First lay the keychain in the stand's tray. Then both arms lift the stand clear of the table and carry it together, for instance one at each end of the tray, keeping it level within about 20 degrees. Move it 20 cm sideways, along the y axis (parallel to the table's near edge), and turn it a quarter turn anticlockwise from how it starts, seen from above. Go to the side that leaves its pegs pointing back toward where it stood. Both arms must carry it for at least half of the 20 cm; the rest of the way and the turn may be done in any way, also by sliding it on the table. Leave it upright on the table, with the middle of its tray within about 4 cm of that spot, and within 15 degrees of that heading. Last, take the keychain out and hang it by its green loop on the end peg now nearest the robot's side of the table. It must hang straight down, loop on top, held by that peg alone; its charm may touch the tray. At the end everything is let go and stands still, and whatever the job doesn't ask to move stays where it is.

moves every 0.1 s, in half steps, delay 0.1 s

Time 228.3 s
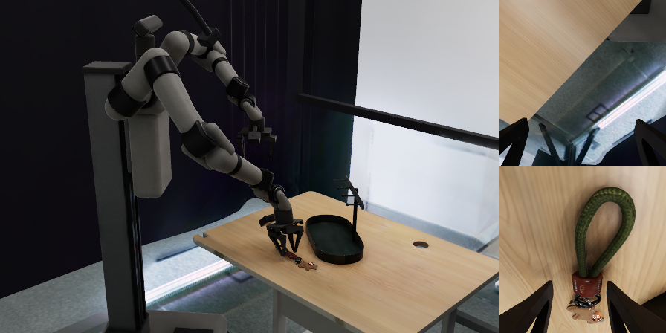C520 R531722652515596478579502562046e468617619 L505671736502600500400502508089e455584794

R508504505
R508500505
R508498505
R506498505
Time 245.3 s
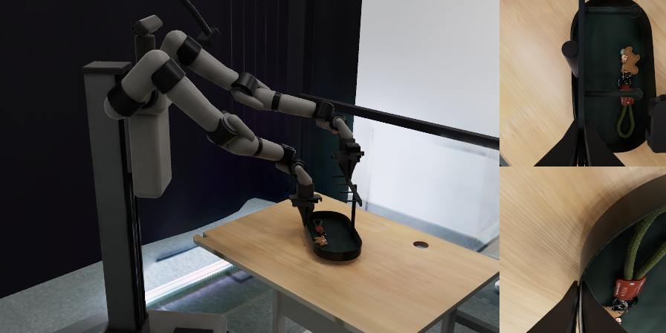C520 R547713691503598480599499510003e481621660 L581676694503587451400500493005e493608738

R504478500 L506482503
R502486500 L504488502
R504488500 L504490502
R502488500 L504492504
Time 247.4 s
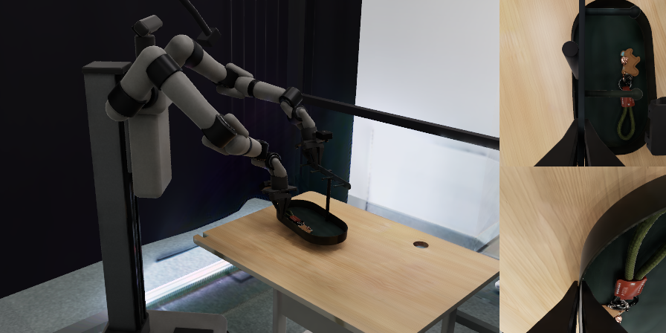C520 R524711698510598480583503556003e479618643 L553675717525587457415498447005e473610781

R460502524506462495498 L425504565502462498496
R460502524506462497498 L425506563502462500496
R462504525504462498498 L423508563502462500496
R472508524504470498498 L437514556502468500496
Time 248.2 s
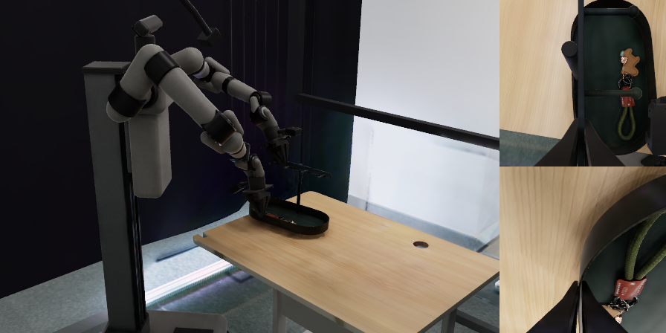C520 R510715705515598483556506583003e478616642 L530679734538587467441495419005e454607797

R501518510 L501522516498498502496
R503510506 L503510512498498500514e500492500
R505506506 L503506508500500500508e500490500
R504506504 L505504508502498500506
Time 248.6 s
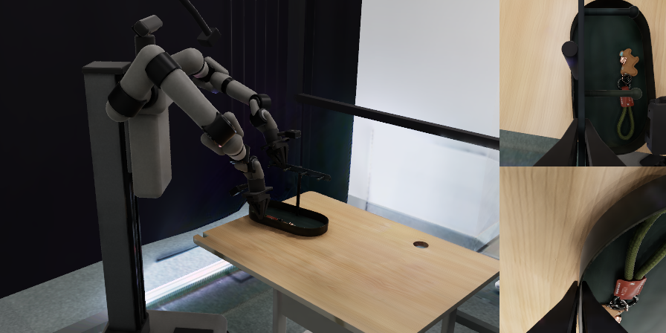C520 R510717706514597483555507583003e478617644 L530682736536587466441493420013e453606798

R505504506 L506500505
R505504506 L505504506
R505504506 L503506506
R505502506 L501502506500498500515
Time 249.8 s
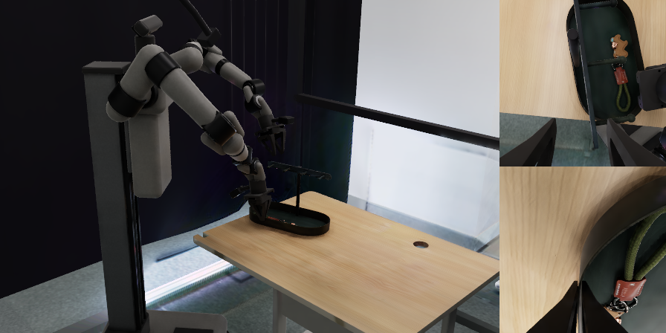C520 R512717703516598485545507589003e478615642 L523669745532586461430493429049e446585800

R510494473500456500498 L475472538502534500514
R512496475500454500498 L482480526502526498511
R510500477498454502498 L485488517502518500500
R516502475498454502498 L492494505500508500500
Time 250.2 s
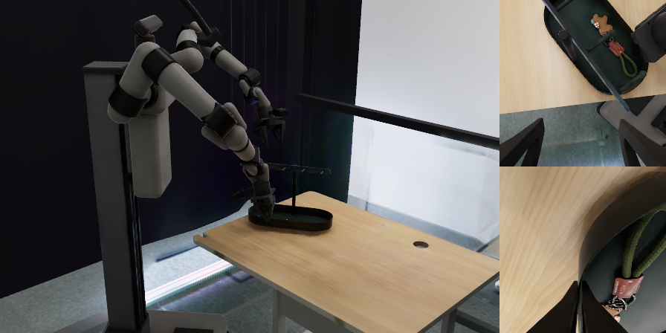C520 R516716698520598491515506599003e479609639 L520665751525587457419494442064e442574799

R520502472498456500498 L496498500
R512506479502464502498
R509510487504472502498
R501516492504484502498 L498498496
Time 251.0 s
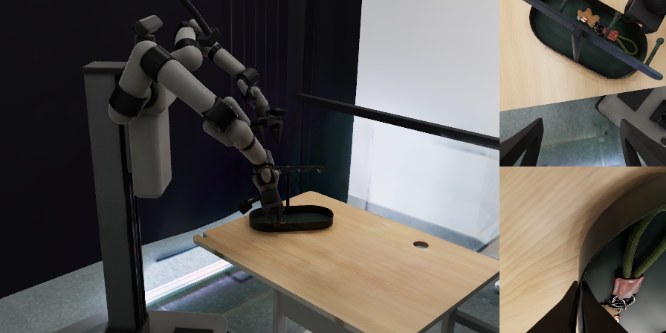C520 R523718693522597501487502599003e480606639 L519665751524587456418494443065e440572799

R482510506 L506494497
R484506505 L494506503
R484506503 L496506500
R486506503
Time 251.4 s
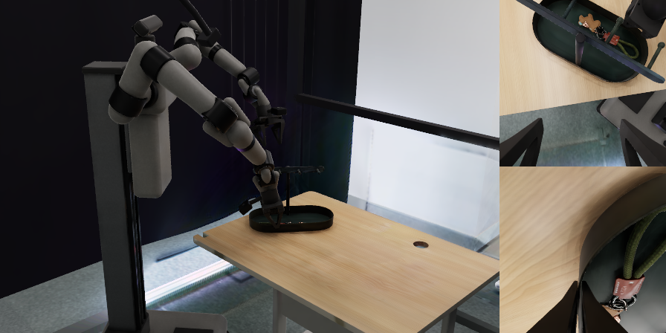C520 R523718693522597501488502599003e480606639 L519665750524587456418494443065e440573799

R486506501
R488506503
R490504503
R490504503
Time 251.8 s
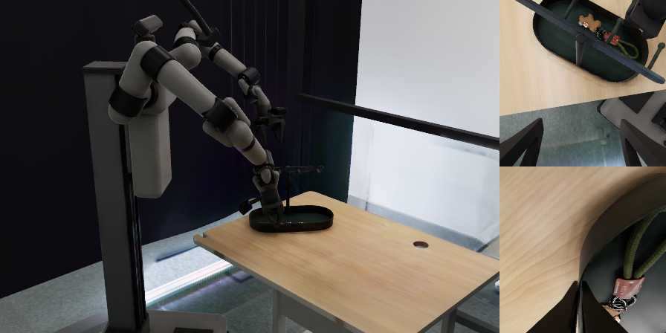C520 R523718693522597501488502599003e480606639 L520664750525587456418495443065e440573799

R490504503
R492504503
R492504503
R494502503
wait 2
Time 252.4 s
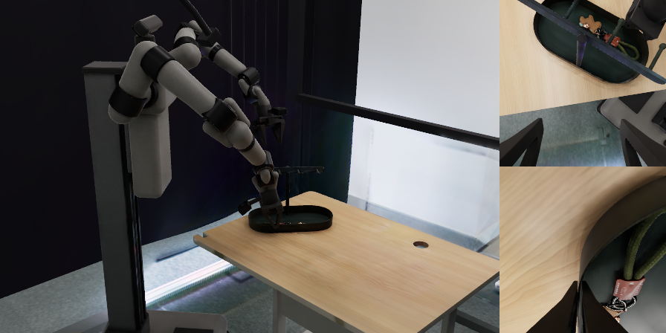C520 R522719693522598501487502599004e479607639 L520664750525587456418495443065e440573799

hold
R498500500502500500514
R498500500502500500511
R500500500502500500508
R511498491
R509498491
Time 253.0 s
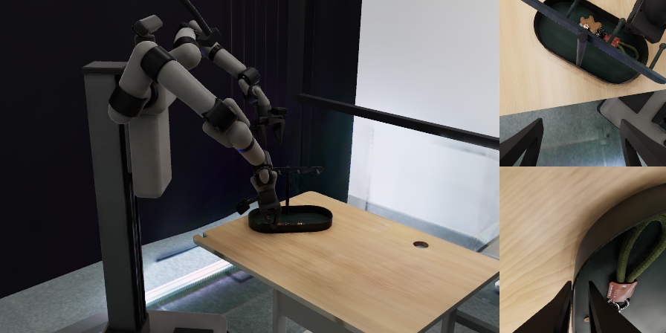C520 R521719694521598502486501599014e479607639 L520664750524587456418495443065e440573799

R507498493
R507492493500502498515
R506486495500502500515
R498470500500500498511
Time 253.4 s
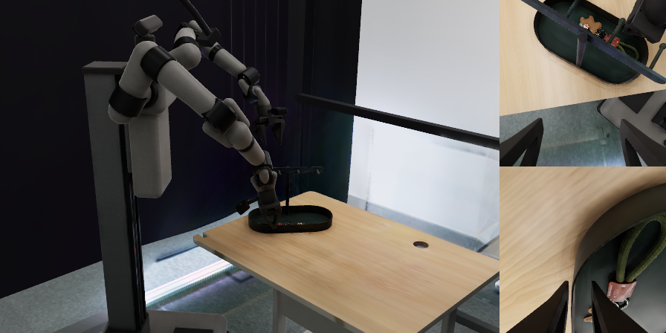C520 R520717695521598503485500599028e479605639 L520664750524587456418495443065e440573799

R496456504
R500456518497498494515
R506462522495498490514
R506476520493500491510
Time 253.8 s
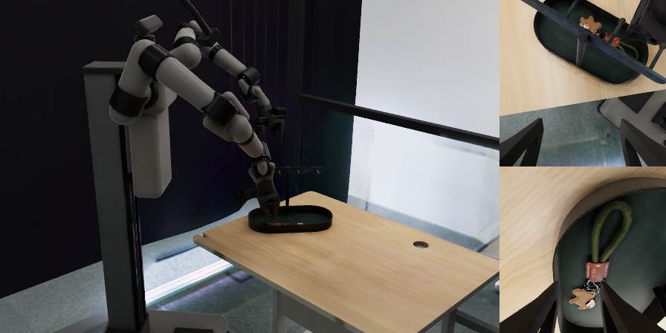C520 R519710700523597507483497599042e480602638 L520664750524587456418495443065e440573799

R506486518493500493500
R506494505494500497500
R504498498494500497500
R505500488494502499500
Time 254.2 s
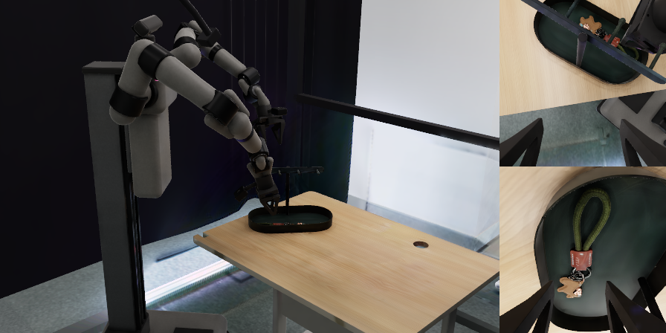C520 R519709704525597507482497598044e480601639 L520664750524587456418495443065e440573799

R505500490494502499500
R505500490494502499500
R505500488494502499500
R505500492
R503500494
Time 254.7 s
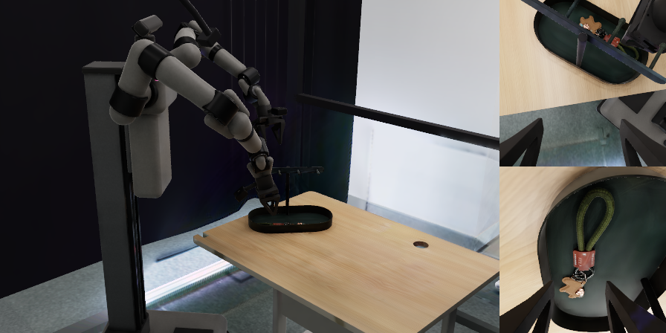C520 R520709703525597505482499598044e480601639 L520664750524587456418495443065e440573799

R502500496
hold
hold
R507522507500502500500
R513544515
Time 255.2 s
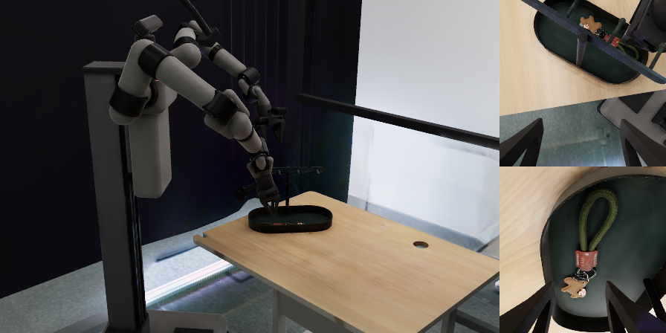C520 R521711702526596503483501599044e480604641 L520664750524587456418495443065e440573799

R512556521
R506552526504502502500
R506536524
R504526520
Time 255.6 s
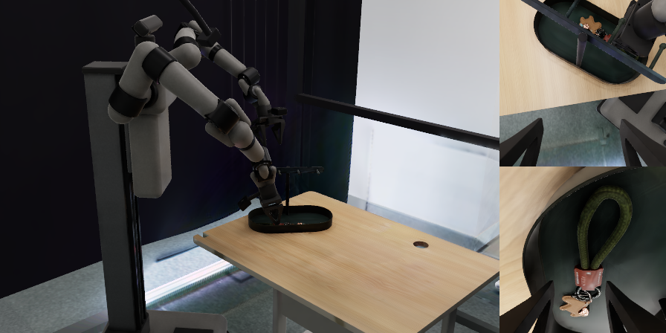C520 R523720703526597500485504599044e481609645 L520664750524587456418495443065e440573799

R501514516506498499500
R501506516506498499500
R499502516508498501500
R501502514506498501500
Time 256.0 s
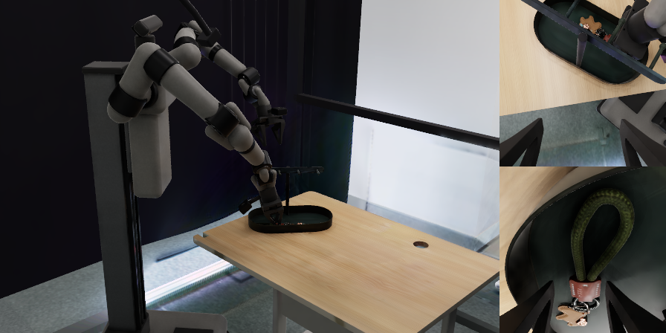C520 R523722704526597500485504599044e480612647 L520664750524587456418495443065e440573799

R501500512506498501500
R501498514508498499500
R499498514508498499500
R499498514508498499500
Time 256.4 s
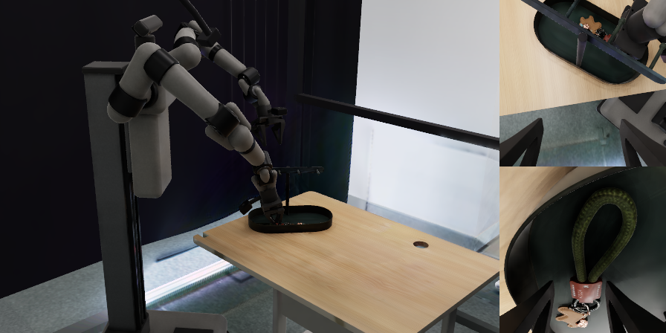C520 R524722704526597501484503599044e480612647 L520664750524587456418495443065e440573799

R501500508
R501500506
hold
hold
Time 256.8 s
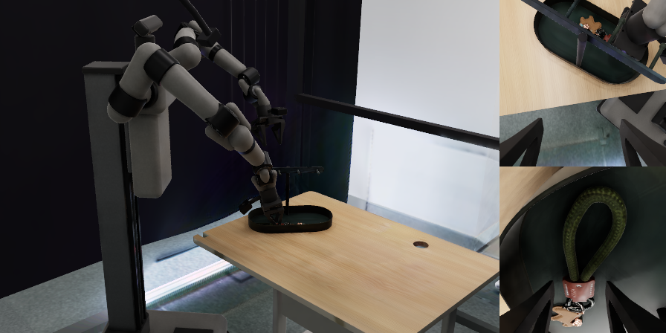C520 R524722705526596503484501599044e480612647 L520664750524587456418495443065e440573799

hold
R500500500500500500460
R500500500500500500460
R500500500500500500471
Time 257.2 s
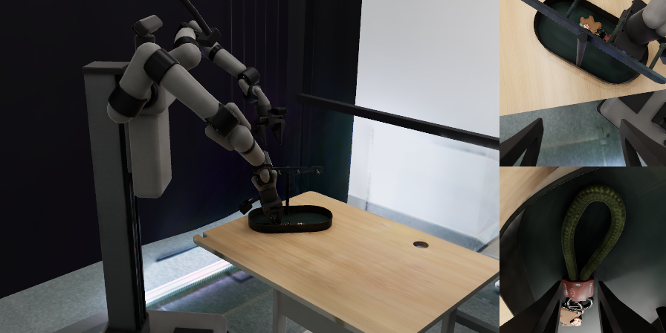C520 R524722705526596503484501599025e480612647 L520664750524587456418495443065e440573799

R500500500500500500477
R500500500500500500477
R500500500500500500477
R498478496507508507490
R497456492513514515490
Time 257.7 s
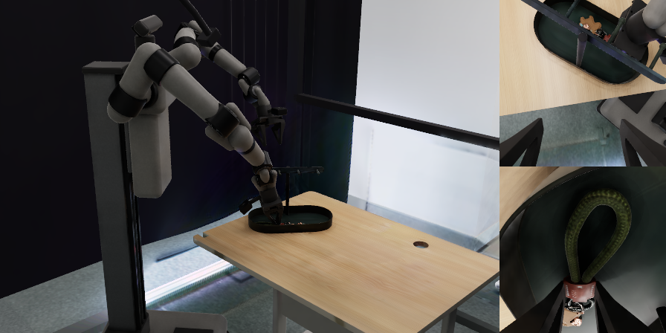C520 R523721706525597505485499599025e480611645 L520664750524587456418495443065e440573799

R497442486518520521490
R498442480520524522490
R490448479524528528490
R486452479527530532490
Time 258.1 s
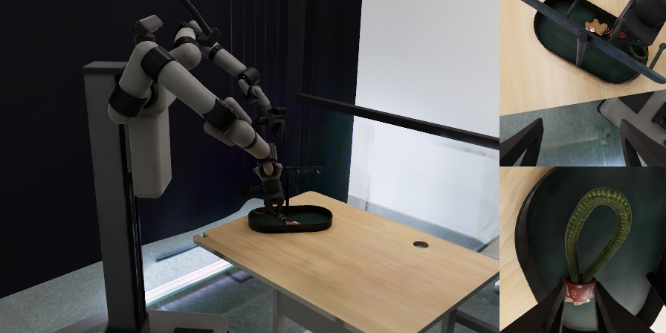C520 R521709704508598519507480598025e479606636 L520664750524587456418495443065e440573799

R486454481529532534490
R485456485531532533490
R483460489533532535490
R479466492533534535490
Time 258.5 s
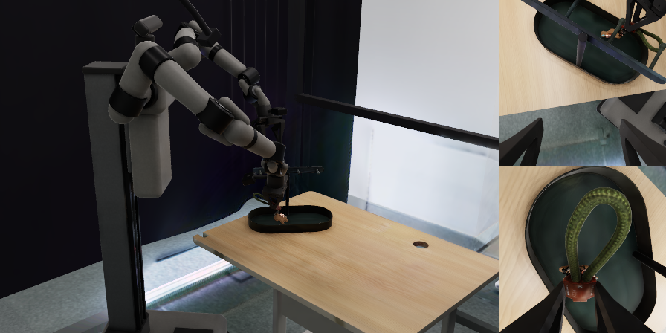C520 R520700702495593537531466589025e476605629 L520664750524587456418495443065e440573799

R476474496531534535490
R476474498531532535490
R478474502533532535490
R478476500533532535490
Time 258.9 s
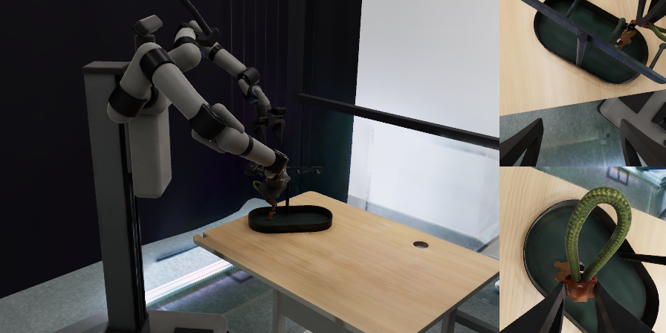C520 R516695702486579559560459569025e472608621 L520664750524587456418495443065e440573799

R476480504533532535490
R479482508533534535490
R479486514533534535490
R479490516533532535490
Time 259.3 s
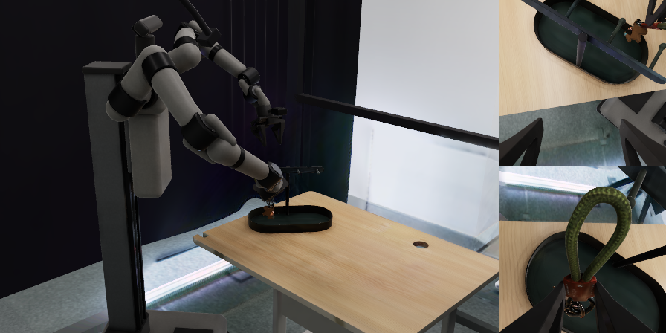C520 R512692704486557581585465540025e467614616 L520664750524587456418495443065e440573799

R480496522533532533490
R480496526533532531490
R482498526528526528490
R488500519522520522490
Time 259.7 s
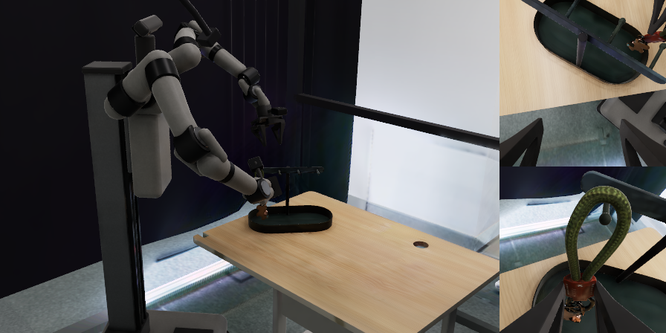C520 R508692708492540592596477518025e463620614 L520664750524587456418495443065e440573799

R495498514515514515490
R497494510511510509490
R501492506506506505490
R500492504
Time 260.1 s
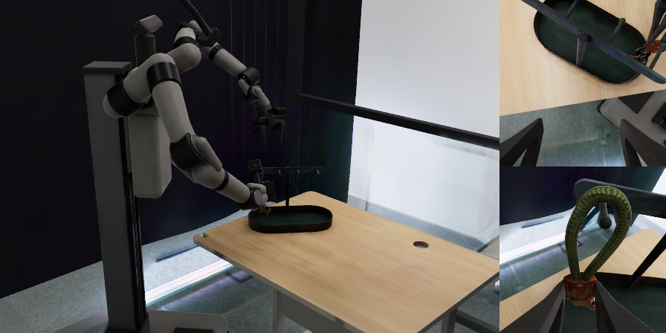C520 R507692710496532595598484509025e461624614 L520664750524587456418495443065e440573799

R502494500
R502494500
R502494500
R502494500
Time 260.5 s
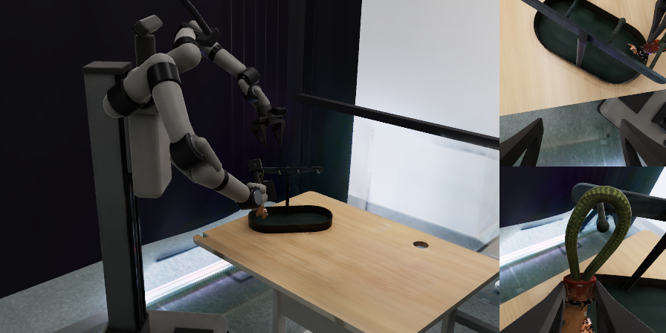C520 R507692710497532595598484509025e461624614 L520664750524587456418495443065e440573799

R500496502
hold
hold
hold
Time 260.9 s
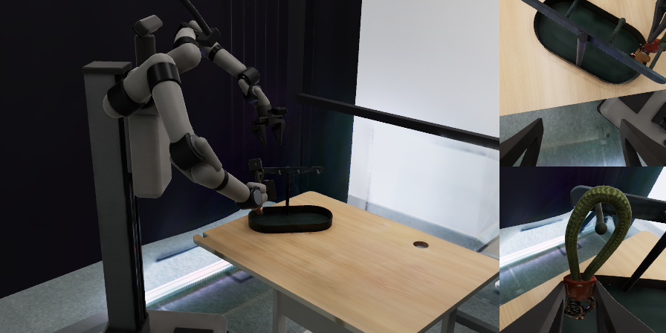C520 R507691710497532595598484509025e460624614 L520664750524587456418495443065e440573799

hold
hold
hold
hold
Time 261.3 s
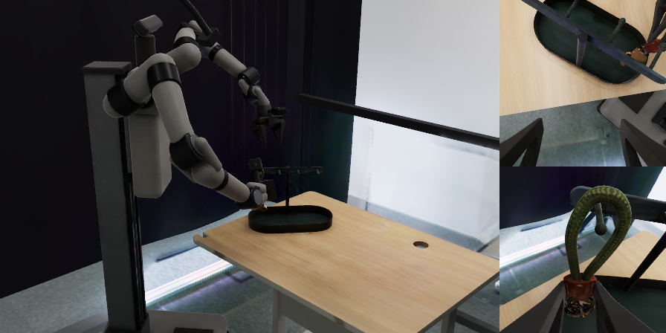C520 R507691710497532595598484509025e460624614 L520664750524587456418495443065e440573799

hold
hold
hold
hold
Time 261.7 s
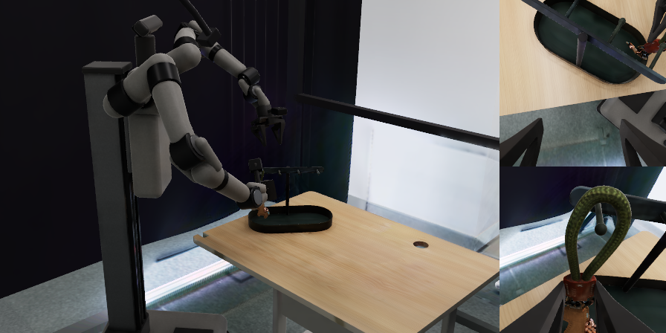C520 R507691710497532595598484509025e460624614 L520664750524587456418495443065e440573799

hold
hold
hold
hold
